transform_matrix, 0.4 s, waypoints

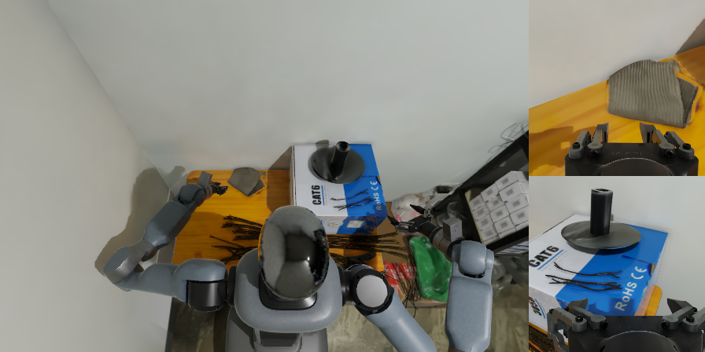R 302 -445 340, 75 33 -58, 41 -91 1, 103. L 542 272 88, 56 -28 -78, -43 -90 1, 42. Camera -124 47 1338, 50 1 -87, 1 -100 -1
right matrix: 0.525 0.410 0.746 0.302 0.249 -0.912 0.326 -0.445 0.814 0.014 -0.581 0.340; gripper: 0.103
left matrix: 0.707 -0.431 0.561 0.542 -0.332 -0.902 -0.275 0.272 0.625 0.008 -0.781 0.088; gripper: 0.042

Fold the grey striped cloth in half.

left matrix: 0.740 -0.471 0.480 0.634 -0.397 -0.882 -0.253 0.262 0.543 -0.004 -0.840 0.036; gripper: 0.037
